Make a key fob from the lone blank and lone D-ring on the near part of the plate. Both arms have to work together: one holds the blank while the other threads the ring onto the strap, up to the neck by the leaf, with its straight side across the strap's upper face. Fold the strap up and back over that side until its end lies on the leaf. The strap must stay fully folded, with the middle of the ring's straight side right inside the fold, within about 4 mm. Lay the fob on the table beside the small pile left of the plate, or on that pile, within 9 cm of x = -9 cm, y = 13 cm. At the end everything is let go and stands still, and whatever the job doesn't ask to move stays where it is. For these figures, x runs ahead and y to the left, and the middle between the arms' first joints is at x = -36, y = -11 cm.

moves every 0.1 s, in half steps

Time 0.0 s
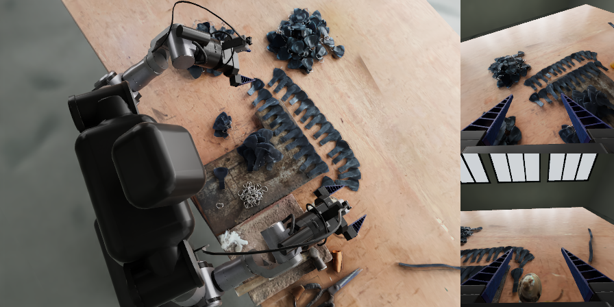C574 R596810303582528551553500415104e482806240 L522812415579560510510503401103e414798385

R486504501494494504500 L491504481502510504500
R474510502487488509500 L485510461506520506500
R456514503479482513488 L474518438509534511494
R443516506473478516488e538476436 L467524420509542515494
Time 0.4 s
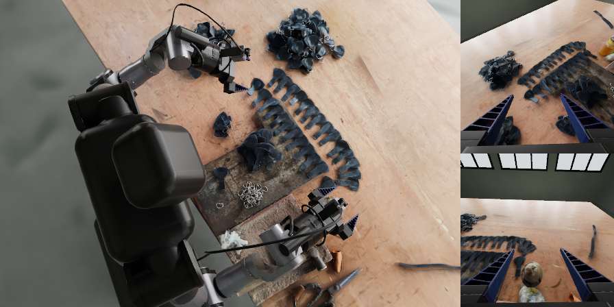C574 R591813303576537554559496419099e484805236 L519814408578563501495507400102e412796386

R435514506471476516485e544472437 L463526417509544517492
R432516504471474516491 L463528415511546517494
R424512503473474518487 L463530417511546517492
R422502499471474516491 L463530415511546517495
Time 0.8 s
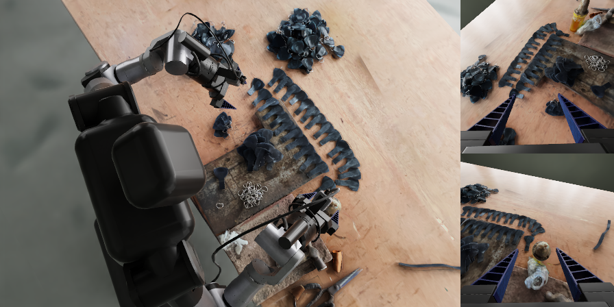C574 R575817303557561555575489435080e493799226 L511820389565573480459512410090e409792390

R416508496473474516487 L463532417511544515493
R410520494473476516491 L465532416509546515495
R401538487471476518487 L465534418509546517493
R395546487471474518491 L467534420511546515495
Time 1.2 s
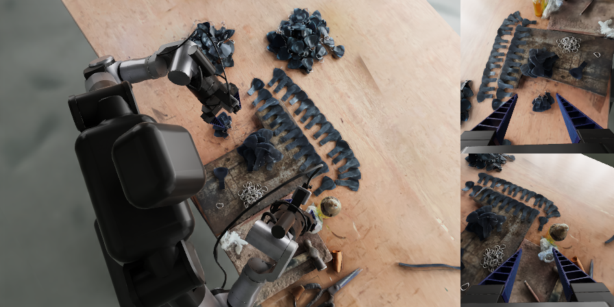C574 R555823301539578549586488451064e497796222 L504827372548582467431512429082e411790394

R387546483473474518487 L467538420511546515493
R381540480473474518491 L467542422511546515495
R375542476471476518487e520478477 L467548426511546515492
R373544476471474518491e528476478 L469552430511546517494
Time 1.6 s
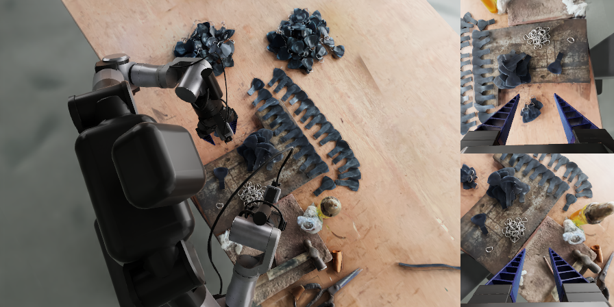C574 R531832296519591537595492469048e498794220 L497836357527588462410508456073e419791396

R372552471471472518487 L470558434511546517493e559494516
R371556473473474518491 L472562434509546515495e563492514
R403546480479480515492e512494503 L479552459507534513495
R435534488485486511500e526484498 L488536473505522508500
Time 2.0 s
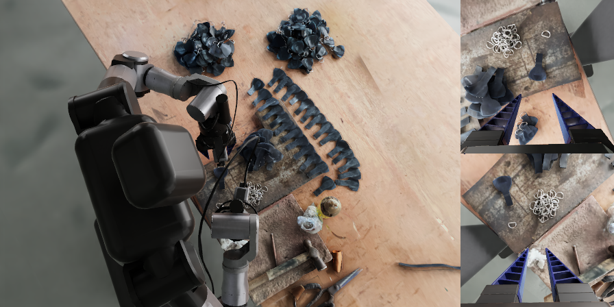C574 R509842291504597522599500485036e500793220 L492847346508592462402501482066e429790397

R476516492492494503500 L495518488504510504500
R492506497 L496506494e509490511
Le505488512
hold
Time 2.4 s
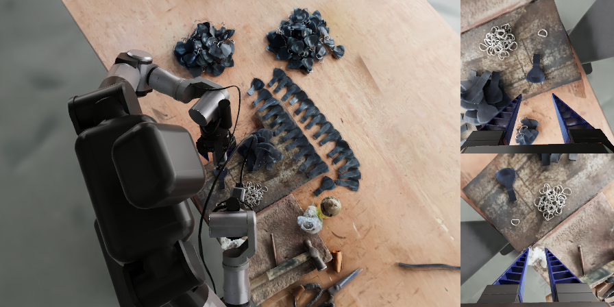C574 R507843291502598520599500486035e502792220 L492848344505593463401500485066e432790397

hold
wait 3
L503508490500502500500
L505514478500506500500
L510526467500510500500
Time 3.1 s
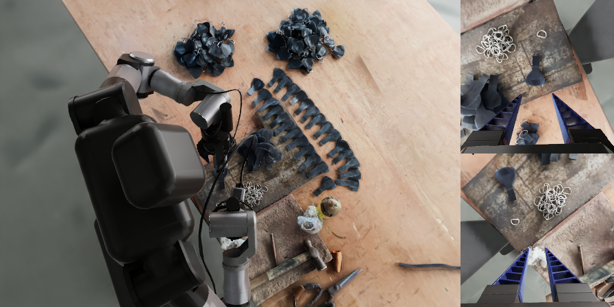C574 R507843291502598520599500486035e502792220 L493851342504593463401500488066e433791396

L512536463500510500500e529504490
L508534474500508500500e522496499
L503528490
L500514500
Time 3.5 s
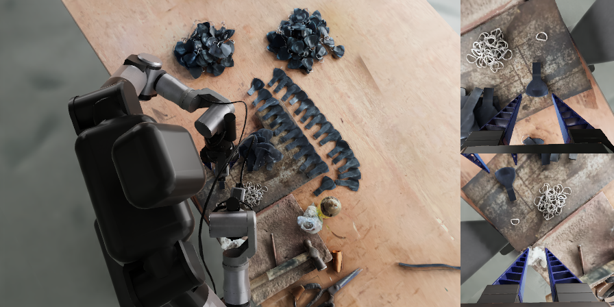C574 R507843291502598520599500486035e502792220 L494856338503593463400500492066e437791395

L500504498
hold
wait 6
L500506500500502500500
L500512500
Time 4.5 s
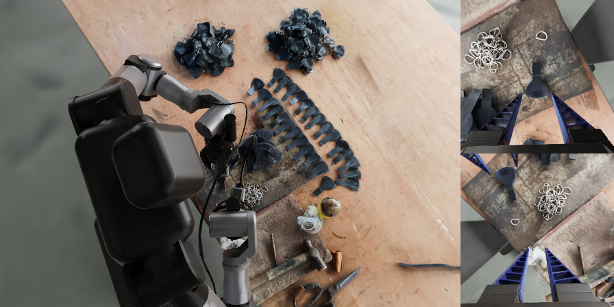C574 R507843291502598520599500486035e502792220 L494857337502593463400500493066e437791395

L500510500
L498506498e505488514
L498506498e507484516
L500504504
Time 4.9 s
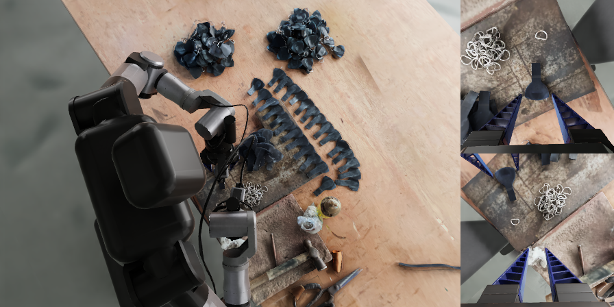C574 R507843291502598520599500486035e502792220 L494859337502593463400500494066e438790396

hold
hold
hold
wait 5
L500500502500500500471
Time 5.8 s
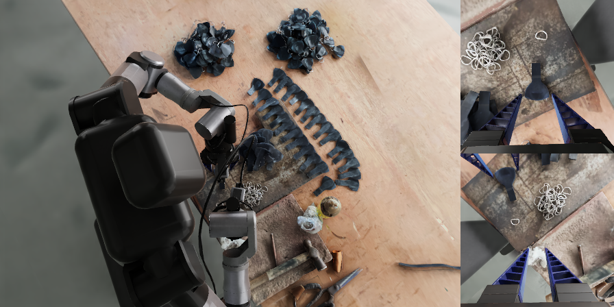C574 R507843291502598520599500486035e502792220 L494859337502593463400500494060e438790397

L500500502500500500471
L502500502500500500482
L500496500500500500488
L500496500500500498488
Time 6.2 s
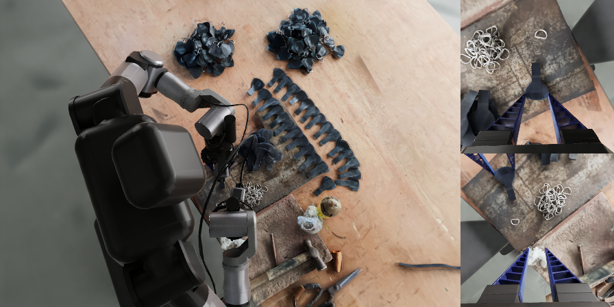C574 R507843291502598520599500486035e502792220 L494859337502593463400500493050e438789397

L500496500500500498488
R491502509 L500484500498496500490
R485504519496498500500 L498470502496490500490
R470508536490498501500e552494562 L486456525494482498490
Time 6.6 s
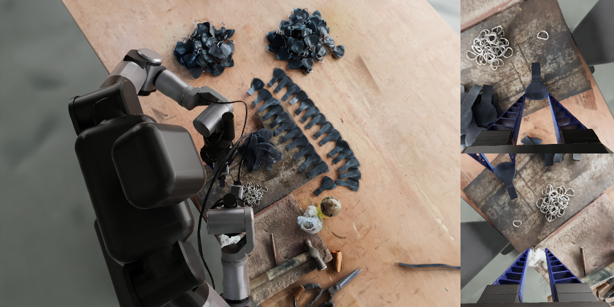C574 R505844292502598519599500487035e502793223 L494856338504593463401500490050e437789398

R461512550486498501500e578478587 L475452546492474497490
R458520553484494501500 L470462562492470495490
R459528551484494501500 L466470564490472495490
R465542540484496501500 L459480567492472497490
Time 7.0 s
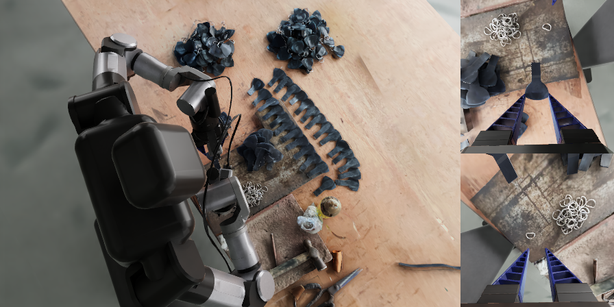C574 R496849304501600507599500488035e514791243 L486849352514590459405500468050e419779406

R472552534484498501500 L463486572492470497490
R483546519488500501500e515488547 L471492552494478498490
R491534507492500501500e528476530 L480494537496484498490
R504516498 L491494511496494498490
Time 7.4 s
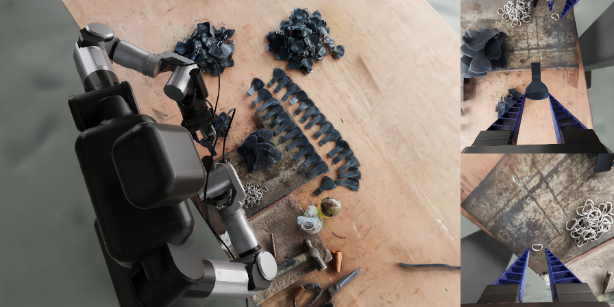C574 R493857307500600500599500488035e515790252 L481848362521588458411500454050e406770408

R500506498 L498496502e498488506
L502496496e504494504
L500498496
L502496496
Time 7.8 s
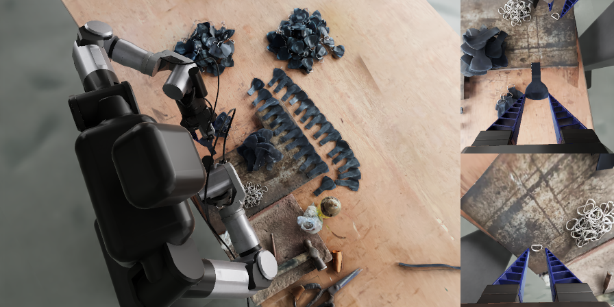C574 R493857307500600500599500488035e516790252 L481848363522588458411500454050e406769409

L502496496
L502498496
hold
hold
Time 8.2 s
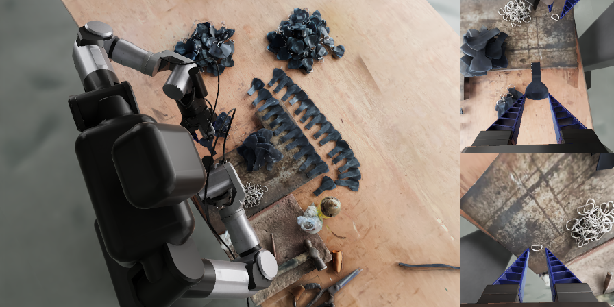C574 R493857307500600500599500488035e516790252 L481847362522588458411500454050e406769409

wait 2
R498504500500498500500
R498510498500496500500
R500508498e522478503
R502506498e530472508
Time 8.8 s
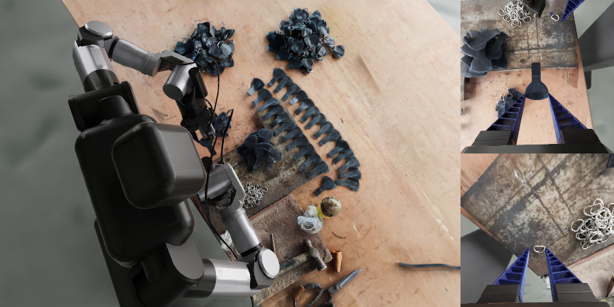C574 R492859307499600500599501490035e517788253 L481847362522588458411500454050e406769409

R508506499
R504504498
Re508492501
Re508492501
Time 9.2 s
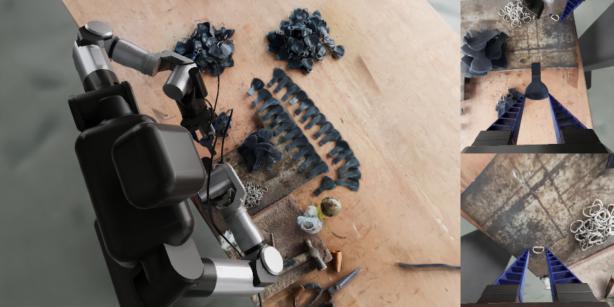C574 R492859307500600500599500490035e520786254 L481847362522588458411500454050e406769409

R504500498
hold
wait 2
R502502498
R502502498500500500481
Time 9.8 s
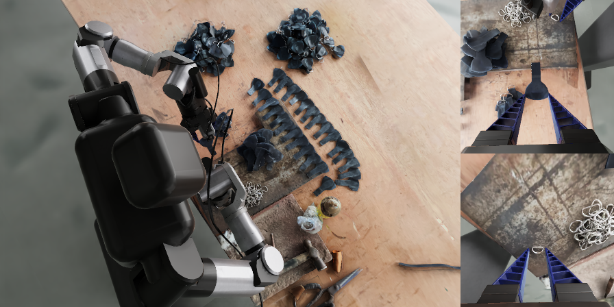C574 R492859307500600500599500490032e520786254 L481847362522588458411500454050e406769409

R500502500500500500481e512486505
R502502500500500500489e512486505
R504502498500500498494
R500502498500500500494
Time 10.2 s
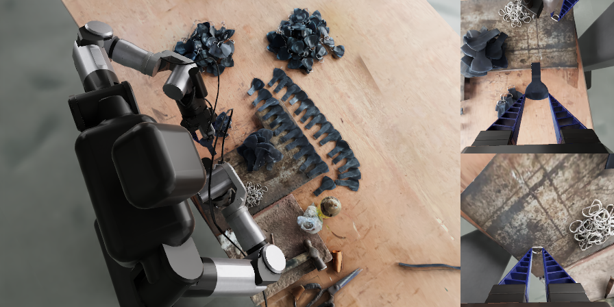C574 R492859307500600500600500490023e521784254 L481847362522588458411500454050e406769409

R500502498500500500494
R502492500506496500504 L503498490
R502482500514494501500 L507496482496502500490
R498466504524488506500 L510494467490504499490
R498456506532482506500e530460434 L514494463488504499490
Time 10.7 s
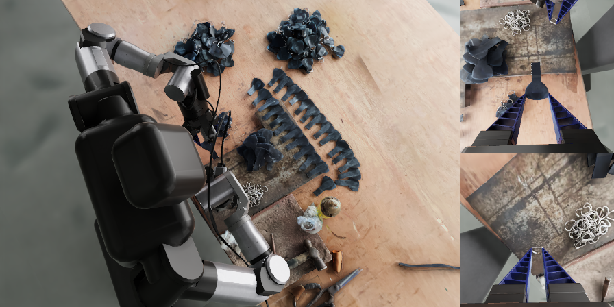C574 R494855307498599512600502496023e524781246 L483846358522586454410499456050e408772408

R501450508534482506500e527454426 L515494459486504499490
R504450506532480506500 L515494461486502497490
R505452508534482506500 L515494461488502497490
R506452506534482506500 L515492459488504499490e520512499
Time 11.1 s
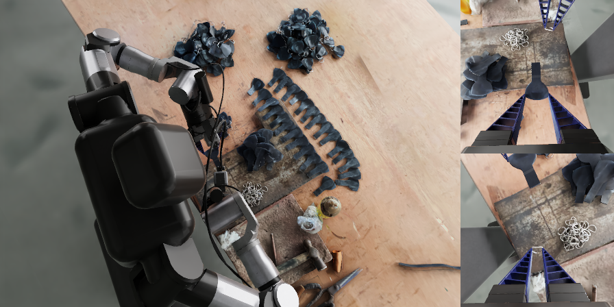C574 R496846308492594534599505512023e527772229 L486844349522581446409497459050e410776407

R508452507534482506500 L515492459488504499490e522510499
R509452509532482506500 L517492461488504497490
R511454511532484506500 L515490459486504499490
R513454515534484506500 L515490461486504499490
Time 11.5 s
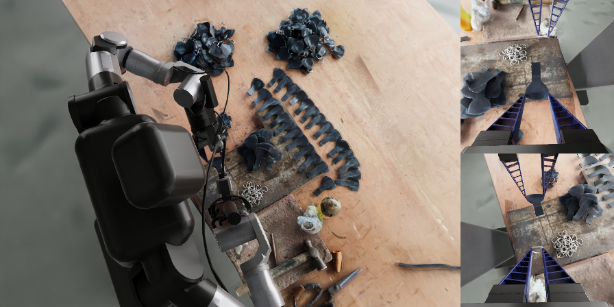C574 R498836310482583553596503527023e525761214 L490842341522576438408495462050e415779406

R513460519532484506500 L514490463488504497490
R516464525532486506500 L515488461488502499490
R508480527526488506500 L512490471490502499490
R502496524518492505500 L507494480494502500490
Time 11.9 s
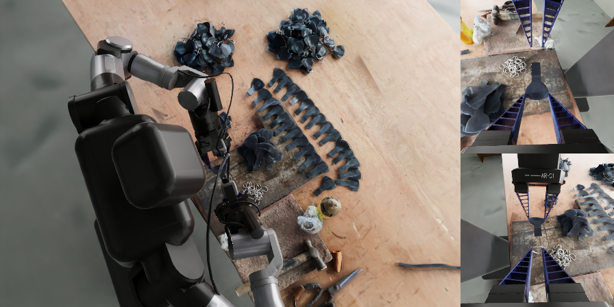C574 R500831314473570566593500538023e524754208 L493840334521571432407494465050e418782404

R497500516508496505500 L501500492
R499498508 L498500496e504494506
R498494506e496506498 Le502492506
R496496504e496508498
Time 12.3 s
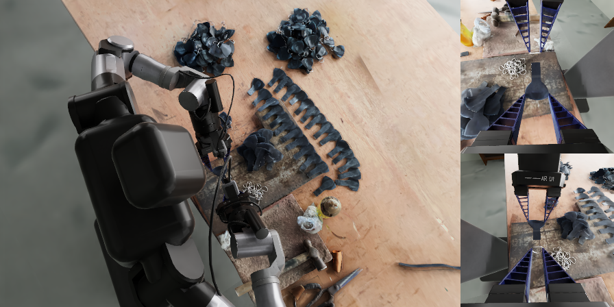C574 R501831315472569567592500539023e524755208 L493839334521570432407494465050e418781404

R496496506
R496496504
R498496504
hold
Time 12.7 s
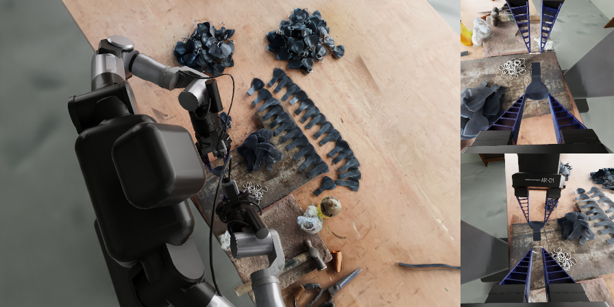C574 R500831316472569567592500539023e524755209 L493839334521570432407494465050e418781404

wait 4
R496502506
R493502510
R495504512500498502500
R495504514500498504500
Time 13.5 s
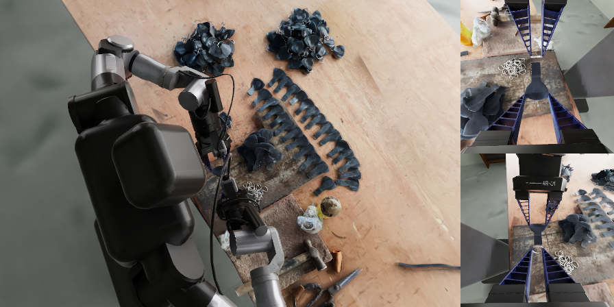C574 R499831318470568567592502539023e524757210 L493839334521570432407494465050e418781405

R499504508
R500504504
R500504504
hold
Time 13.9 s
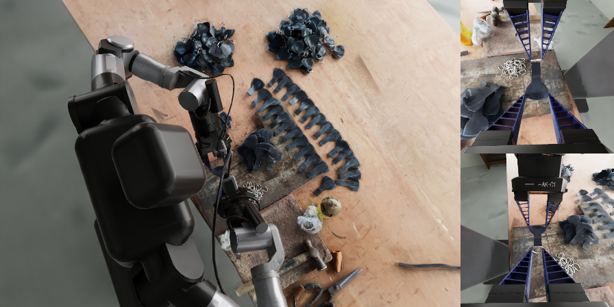C574 R498832319469568567592503539023e525758212 L493839334521570432407494465050e418781405

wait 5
R500502500
R502504502
R500504506
R495504510
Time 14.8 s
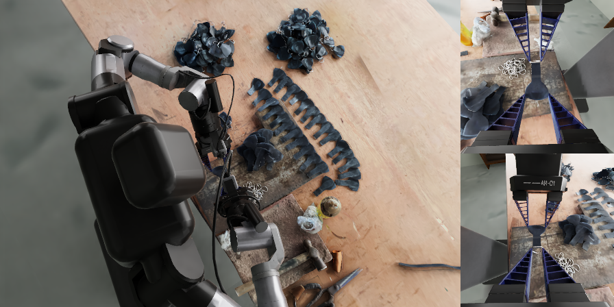C574 R499832320470568567592502539023e525759213 L493839334521570432407494465050e418781405

R493506516
R491508519
R493506512
R493506510
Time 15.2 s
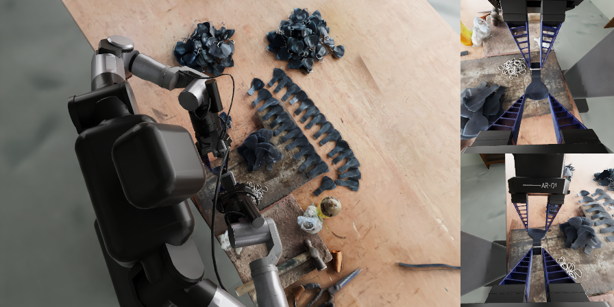C574 R497834323470568567592502539022e526762215 L493839334521570432407494465050e418781405

R495508512
R493506514
R493506512
R493506512
